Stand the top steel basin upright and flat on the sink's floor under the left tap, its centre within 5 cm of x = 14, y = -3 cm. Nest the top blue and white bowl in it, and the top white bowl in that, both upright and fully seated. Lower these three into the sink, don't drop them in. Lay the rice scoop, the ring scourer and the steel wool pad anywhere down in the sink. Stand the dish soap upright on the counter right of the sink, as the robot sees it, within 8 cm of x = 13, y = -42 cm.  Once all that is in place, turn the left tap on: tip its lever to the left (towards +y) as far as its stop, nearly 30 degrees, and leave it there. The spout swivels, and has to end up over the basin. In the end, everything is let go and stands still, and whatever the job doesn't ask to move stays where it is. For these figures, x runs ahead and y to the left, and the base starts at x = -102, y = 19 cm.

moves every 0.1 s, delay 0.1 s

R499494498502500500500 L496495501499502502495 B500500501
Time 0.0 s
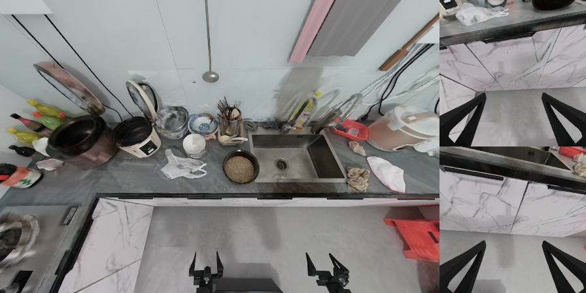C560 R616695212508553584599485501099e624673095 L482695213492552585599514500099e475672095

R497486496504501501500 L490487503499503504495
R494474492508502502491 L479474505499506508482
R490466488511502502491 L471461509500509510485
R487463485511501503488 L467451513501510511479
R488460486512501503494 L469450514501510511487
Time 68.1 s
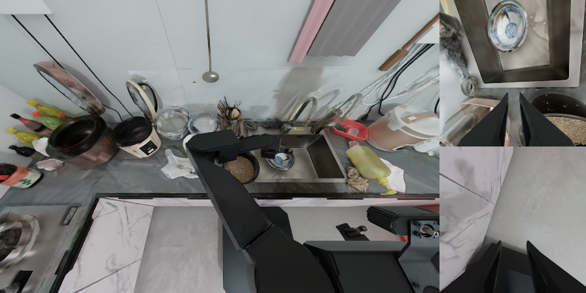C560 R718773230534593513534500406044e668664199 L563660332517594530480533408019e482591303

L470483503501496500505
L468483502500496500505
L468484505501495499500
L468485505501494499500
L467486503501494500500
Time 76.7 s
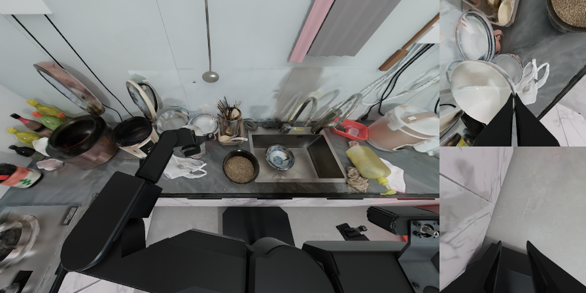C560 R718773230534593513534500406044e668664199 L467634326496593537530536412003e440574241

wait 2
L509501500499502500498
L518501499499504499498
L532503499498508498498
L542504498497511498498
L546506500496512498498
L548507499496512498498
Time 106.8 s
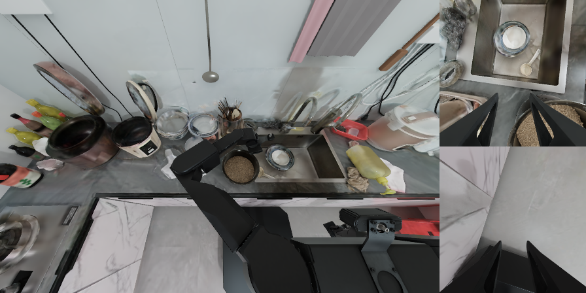C560 R713798232532594512535500406044e675679220 L552660338546588514514509401055e466607290

R502507503 L463486515503489494500
R501507502 L462486517504488494508
R501507502 L461486518504488493508e480495476
R500507502 L459486518503487493505
R501505501 L469489514502491497500
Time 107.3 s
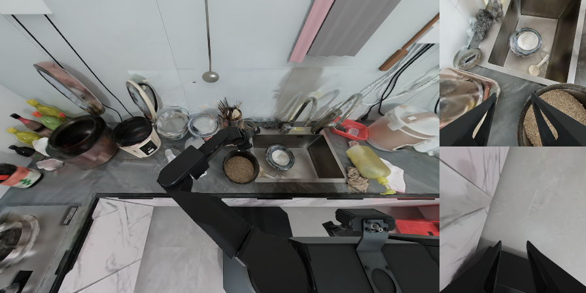C560 R713801233532594512535500406044e675682220 L538656345553581526531510406062e457607280

R500506501 L471487513503491496505
R500506501 L469484515504490494504
R499507502 L459483517504488494500
R500506501 L467487514502490496500
R499504502 L474488511502492497505
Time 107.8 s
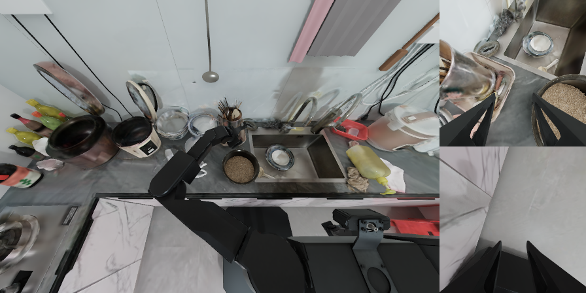C560 R713803233531594512535500406044e675684220 L524653350554576536545510411065e452607273

R500502501 L479487510503494496505
L476486510503493496500
L477488509502493497500
L482490506502494498500
L485491505502495498500
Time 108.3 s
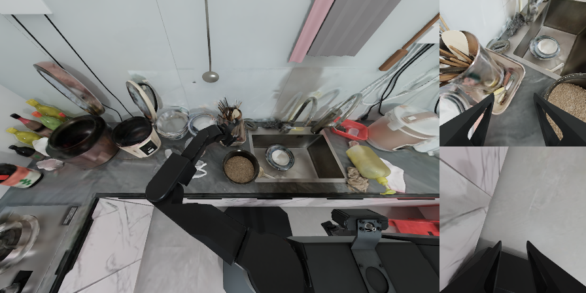C560 R713804233532594512535500406044e675685221 L517651354554573542553510416069e450607270

L485491504501496498500
L484491504501496498500
L484491504502496498500
L484492504502496498500
L487494503501496499500
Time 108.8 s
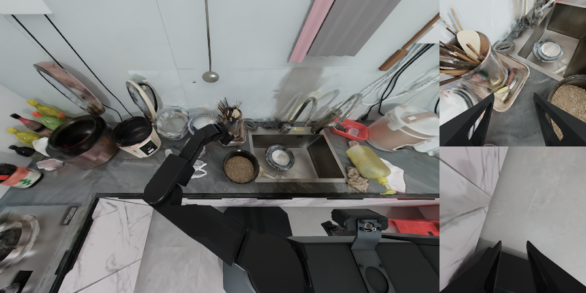C560 R713804233532594512535500406044e675685221 L514649356555570545556510418069e449606269

L490495501
L492495500
L493495499
L493495499
L493495499
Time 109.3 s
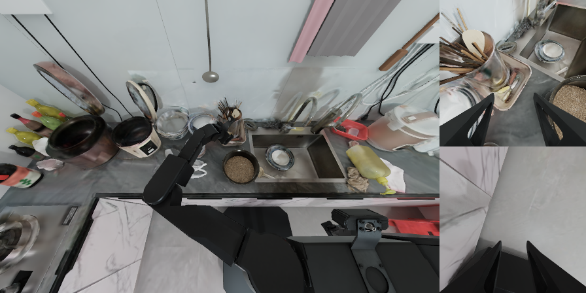C560 R713804233532594512535500406044e675685221 L513649357554570547558510419069e449606268

L495496500
L499498500
L500498500
hold
B501495500
B501490500
B501485500
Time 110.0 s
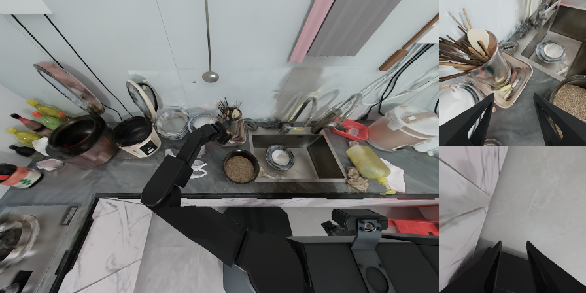C560 R713804233532594512535500406044e675685221 L511648357554570548559509420069e449606267

B500481500
B500480500
B500479500
B500479500
B500479499
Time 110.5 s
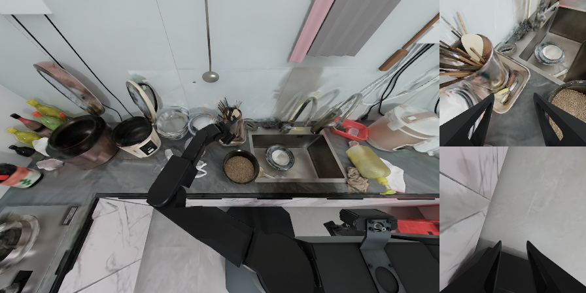C560 R719804233532594512535500406044e681685221 L516648356554570548559509420069e454606267

B500479499
B500479500
B500479500
B500479500
B499480500
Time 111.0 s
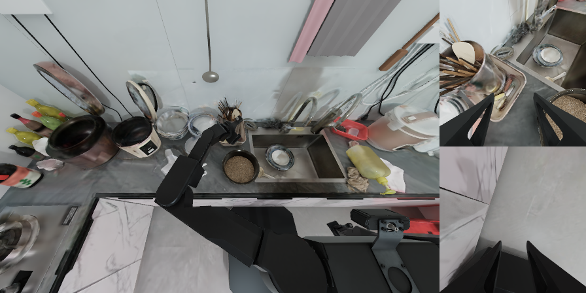C560 R724804233532594512535500406044e686685220 L522648356554570548559509420069e459606267

B499480499
B499480499
B499479500
B499479500
B499479500
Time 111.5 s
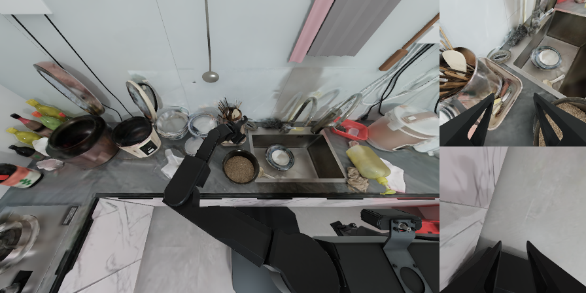C560 R731804233532594512535500406044e693685220 L529648356554570548559509420069e466606267

B499479500
B499479500
B498479499
B498479499
B498479500
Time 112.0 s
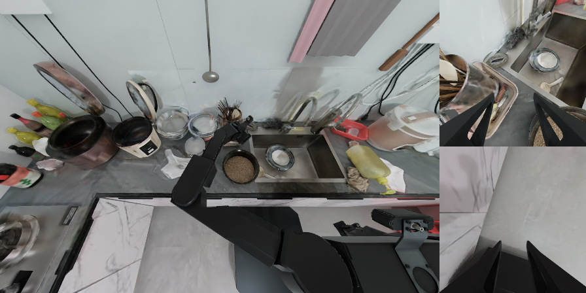C560 R738804232532594512535500406044e700685220 L536648356554570548559509420069e473606267

B498480500
B499480500
B499480500
B499479499
B499479499
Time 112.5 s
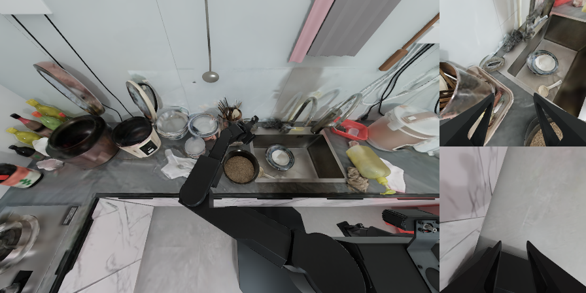C560 R744804232532594512535500406044e706685220 L542648356554570548559509420069e479606267

B499479500
B498479500
B498479500
B498479500
B498480500
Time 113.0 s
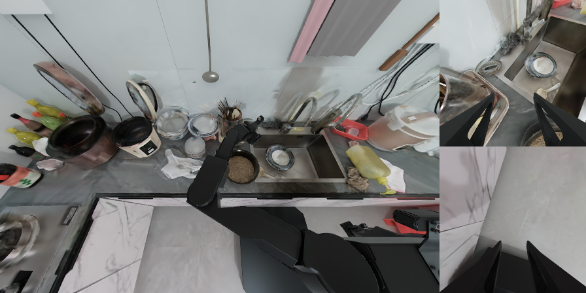C560 R750804232532594512534500406044e712685220 L549648356554570548559509420069e486606267

B499480500
B499480499
B499479499
B499479500
B498479500
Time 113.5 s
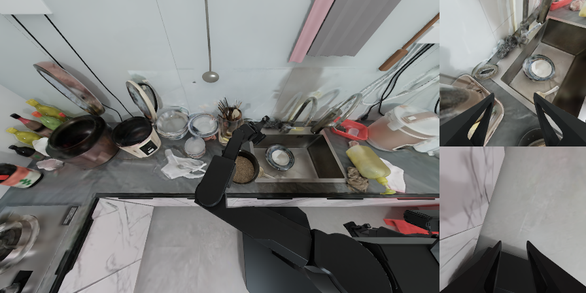C560 R757804232532594512534500406044e719685220 L555648356554570548559509420069e492606267

B498479499
B498479499
B498479500
B499479500
B499479500
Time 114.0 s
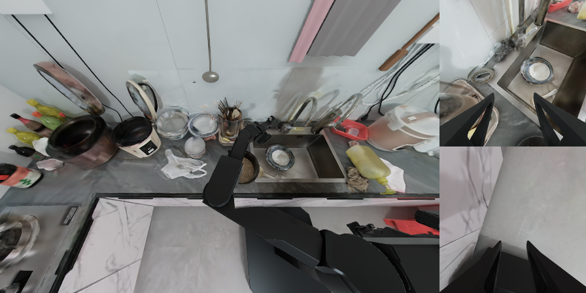C560 R763804231532594512534500406044e725685219 L562648356554570547559509420069e498606266

B499480499
B499480499
B498480500
B498480500
B498479500
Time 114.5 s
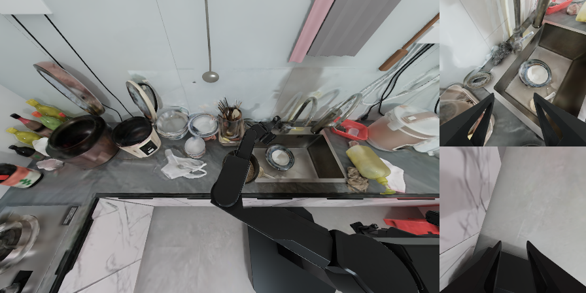C560 R769804231532594512534500406044e731685219 L568648356554570547559509420069e505606266

B498479500
B499479500
B499484500
B499489500
B499494500
